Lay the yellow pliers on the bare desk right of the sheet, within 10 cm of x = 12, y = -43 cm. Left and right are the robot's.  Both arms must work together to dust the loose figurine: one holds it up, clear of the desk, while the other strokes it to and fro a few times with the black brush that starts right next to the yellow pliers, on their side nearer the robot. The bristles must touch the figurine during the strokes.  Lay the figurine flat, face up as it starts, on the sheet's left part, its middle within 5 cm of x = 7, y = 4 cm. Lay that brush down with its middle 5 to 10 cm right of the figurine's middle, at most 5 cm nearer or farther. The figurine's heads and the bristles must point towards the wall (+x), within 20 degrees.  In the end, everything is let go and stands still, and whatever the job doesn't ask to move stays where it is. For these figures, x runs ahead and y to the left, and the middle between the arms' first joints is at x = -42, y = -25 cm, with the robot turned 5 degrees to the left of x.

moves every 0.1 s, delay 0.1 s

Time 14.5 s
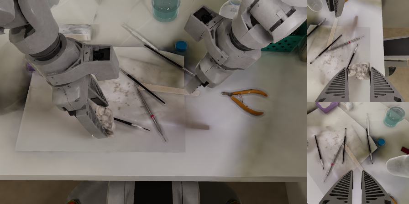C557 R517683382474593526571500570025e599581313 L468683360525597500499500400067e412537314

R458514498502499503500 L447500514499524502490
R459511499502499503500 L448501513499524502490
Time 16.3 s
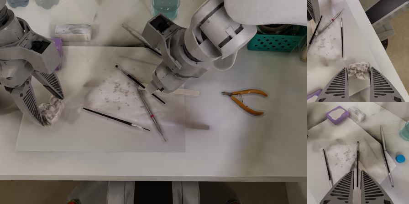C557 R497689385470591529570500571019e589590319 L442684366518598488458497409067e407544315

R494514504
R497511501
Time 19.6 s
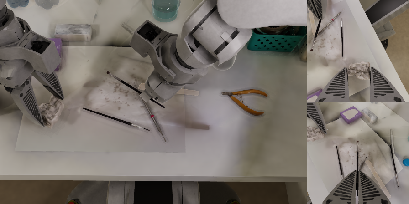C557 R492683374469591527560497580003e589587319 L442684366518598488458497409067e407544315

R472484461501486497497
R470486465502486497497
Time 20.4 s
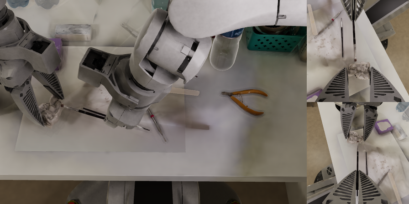C557 R475675354468592522537490592003e578583324 L442684366518598488458497409067e407544315

R499497499e500504499
R500500498
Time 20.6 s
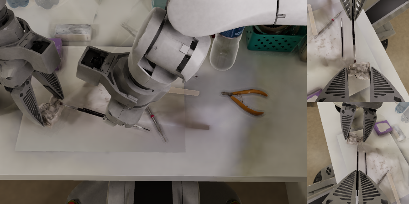C557 R475674355468592523537489592003e578583324 L442684366518598488458497409067e407544315

hold
hold
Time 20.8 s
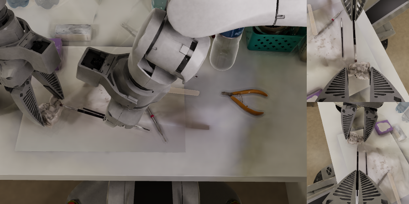C557 R475674354468592523536490593003e578583324 L442684366518598488458497409067e407544315

hold
hold
hold
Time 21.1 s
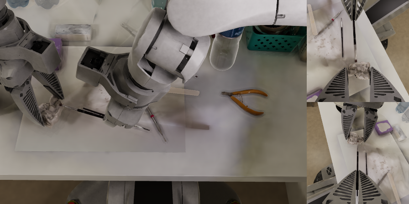C557 R474674354468592523536490593003e578583324 L442684366518598488458497409067e407544315

hold
R496502501499500501508
R491503502
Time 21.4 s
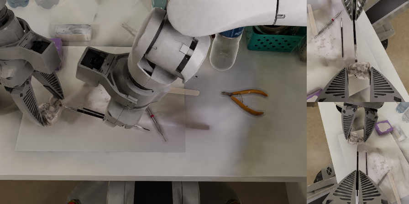C557 R474674354468592522536490593003e578583324 L442684366518598488458497409067e407544315

R487505506501501500500
R483506506
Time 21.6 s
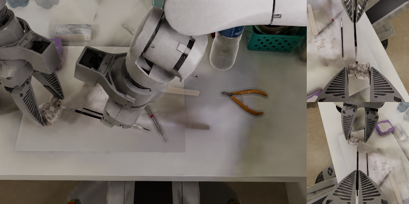C557 R473675355468592522537491592003e576584325 L442684366518598488458497409067e407544315

R486507503500501501500
R492508502
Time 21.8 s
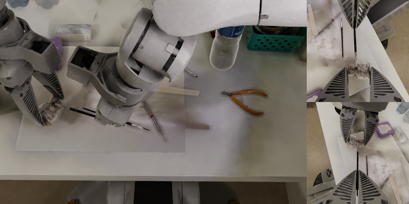C557 R469676356468592523537490592003e573585326 L442684366518598488458497409067e407544315

R496508503
R496507502
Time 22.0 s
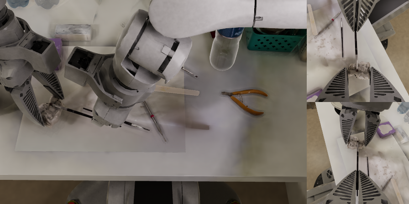C557 R468677356468592522538491592003e573586326 L442684366518598488458497409067e407544315

R497504500
R497503498
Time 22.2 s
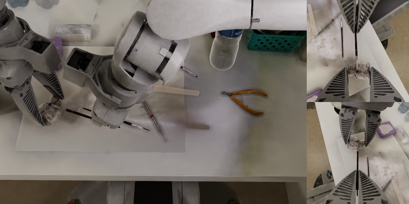C557 R468678356467592522538491592003e572586326 L442684366518598488458497409067e407544315

R496502493500498500500
R494502486500496500500
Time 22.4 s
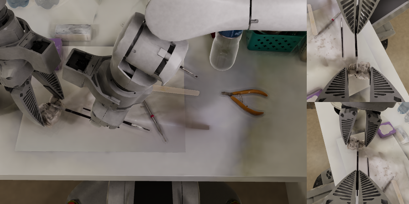C557 R467678356467592522538491592003e571587326 L442684366518598488458497409067e407544315

R495502488500496500500
R497502494
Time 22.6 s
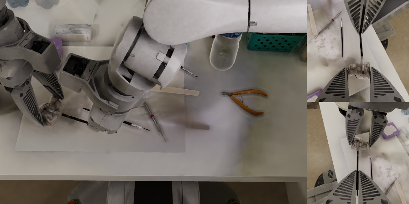C557 R466678353467592521535491593003e571587326 L442684366518598488458497409067e407544315

R501503502500500499500
R504503508501502499500
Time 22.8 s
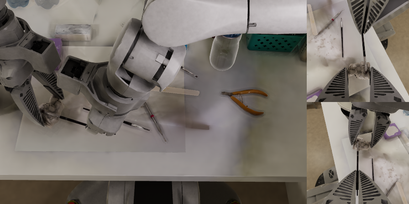C557 R465678352466592521535492593003e571587326 L442684366518598488458497409067e407544315

R506503512501503499500
R507503512500503500500
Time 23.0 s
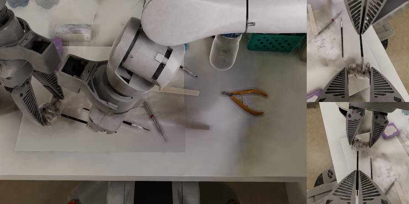C557 R466678354467592522536491593003e571587326 L442684366518598488458497409067e407544315

R504503506
R501503501
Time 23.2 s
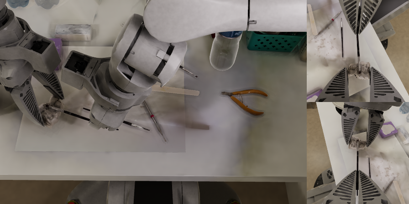C557 R467678355467592522537491592003e571587326 L442684366518598488458497409067e407544315

R497502494500498500500
R494502487500496500500
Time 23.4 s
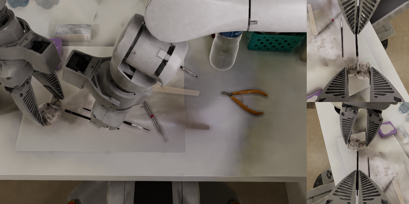C557 R467679355467592522537491592003e571587326 L442684366518598488458497409067e407544315

R495502489501497500500
R497502494
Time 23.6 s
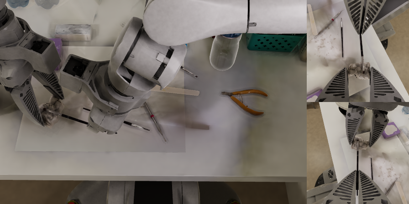C557 R466679353467592521535491593003e571587326 L442684366518598488458497409067e407544315

R501502502
R503503508500502500500
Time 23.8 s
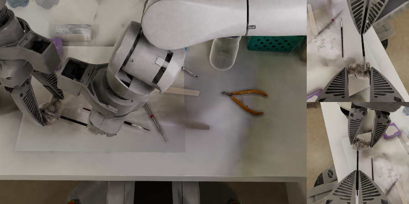C557 R465679352467592521535491593003e571587326 L442684366518598488458497409067e407544315

R506503513500503499500
R507503514500503499500
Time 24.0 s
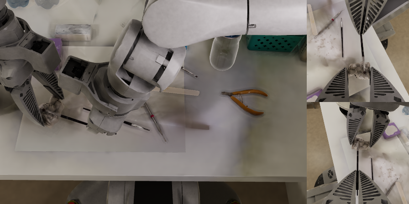C557 R466679354467592522536491593003e571587326 L442684366518598488458497409067e407544315

R504503506e501505499
R501502500e500505499
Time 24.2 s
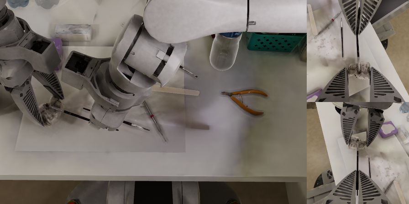C557 R467679356468592522538491592003e571587326 L442684366518598488458497409067e407544315

R497502493501498500500
R494501488500496500500
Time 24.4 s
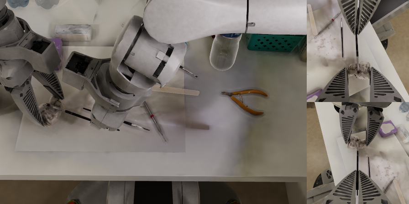C557 R467680355468592522537491592003e571588326 L442684366518598488458497409067e407544315

R495500491500497500500
R496500495
